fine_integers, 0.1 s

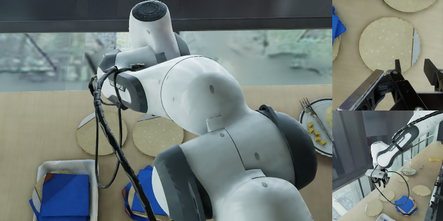R 713 215 93, 1 0 -100, 97 25 1, 40. Camera -10 190 1211, 53 0 -85, -1 -100 0
71274,21518,9300,19246,24763,102,3992

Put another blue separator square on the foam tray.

65778,20553,10441,18351,25549,6,3976
